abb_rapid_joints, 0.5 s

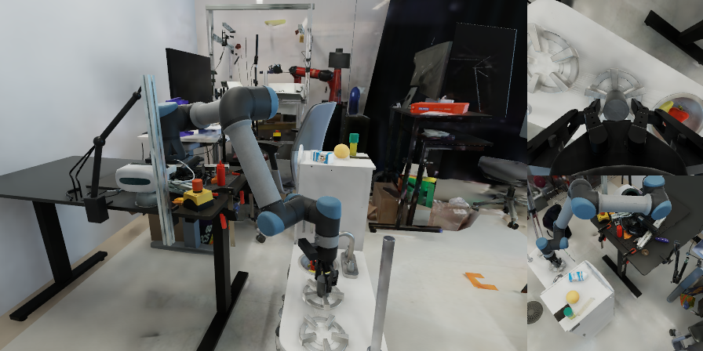R joints -213 -11 68 -147 -90 119, 687 -282 334, 0 0 -100, -47 88 0, 60. Camera 642 -1108 974, -18 93 -31, 98 19 0
MoveAbsJ [-212.7,-10.9,67.8,-146.8,-90.1,119.5], vmax, fine, tool0;
g_MoveTo 59.9;

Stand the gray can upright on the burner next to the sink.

MoveAbsJ [-212.7,-18.4,73.3,-144.9,-90.1,119.4], vmax, fine, tool0;
g_MoveTo 72.4;
